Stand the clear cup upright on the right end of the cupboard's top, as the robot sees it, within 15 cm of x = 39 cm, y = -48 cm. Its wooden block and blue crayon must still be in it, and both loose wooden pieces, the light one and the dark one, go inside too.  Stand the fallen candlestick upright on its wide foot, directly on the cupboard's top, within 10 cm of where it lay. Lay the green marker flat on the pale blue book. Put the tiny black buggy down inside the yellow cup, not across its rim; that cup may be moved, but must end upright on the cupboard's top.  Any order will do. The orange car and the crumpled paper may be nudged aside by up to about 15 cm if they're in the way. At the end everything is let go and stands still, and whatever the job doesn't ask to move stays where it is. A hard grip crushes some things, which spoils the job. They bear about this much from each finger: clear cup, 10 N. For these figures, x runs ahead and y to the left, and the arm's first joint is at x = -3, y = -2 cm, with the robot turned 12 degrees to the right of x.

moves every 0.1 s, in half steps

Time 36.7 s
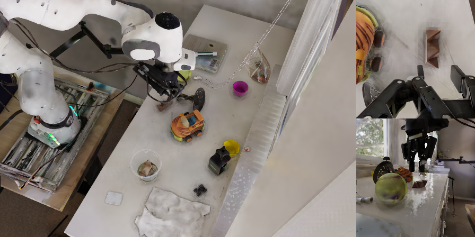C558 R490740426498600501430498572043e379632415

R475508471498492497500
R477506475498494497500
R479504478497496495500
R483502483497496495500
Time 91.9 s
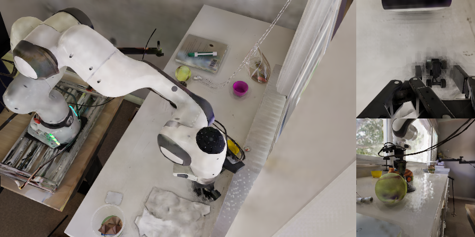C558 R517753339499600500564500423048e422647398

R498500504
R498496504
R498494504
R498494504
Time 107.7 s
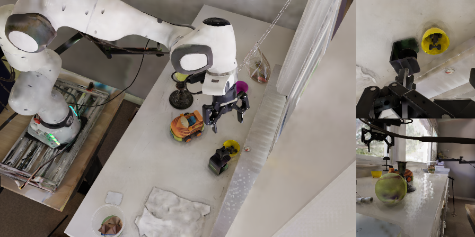C558 R539721378517591462591500542087e410638415

R504500499
hold
hold
hold
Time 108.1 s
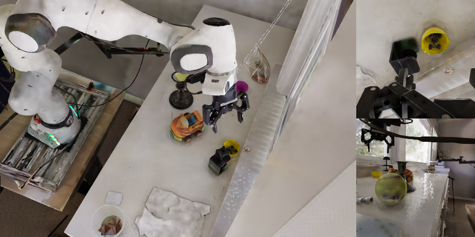C558 R539721378517591462591500542087e410638415

hold
hold
hold
hold
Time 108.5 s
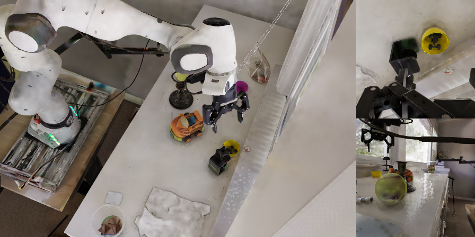C558 R539721378517591462591500542087e410638415

hold
hold
hold
hold
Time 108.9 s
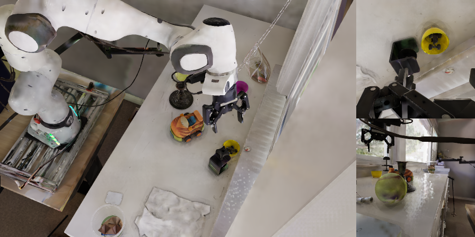C558 R539721378517591462591500542087e410638415

done
